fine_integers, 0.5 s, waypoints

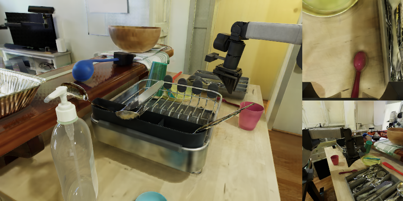R 367 -212 75, 13 -1 -99, -23 -97 -2, 40. Camera 382 619 380, 37 -82 -44, -91 -42 2
36674,-21162,7503,-31105,3650,-2000,3996

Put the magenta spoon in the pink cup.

37072,-22824,1919,-31021,4715,156,3994
